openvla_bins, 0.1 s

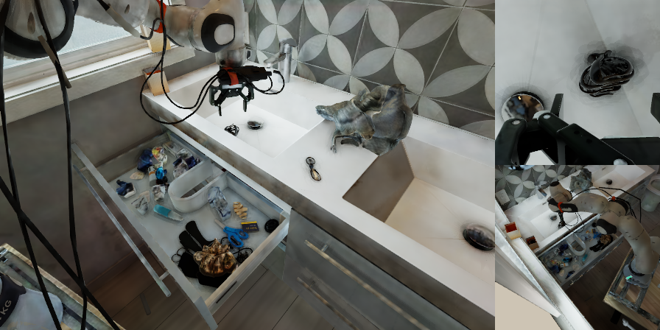R -52 -181 842, 0 76 65, -94 22 -25, 82. Camera 434, -5 -73 -69

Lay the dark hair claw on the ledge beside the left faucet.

128 133 132 127 125 127 255
